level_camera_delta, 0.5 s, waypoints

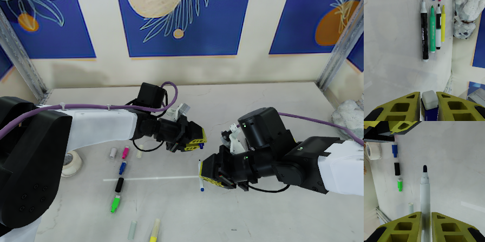R 51 463 256, -72 67 19, 68 74 -5, 8. L 56 472 366, 90 44 2, 44 -90 -3, 13. Camera 560, 0 73 68, 100 0 0

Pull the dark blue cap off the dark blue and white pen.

R503507500499502498492 L501500499500503498487
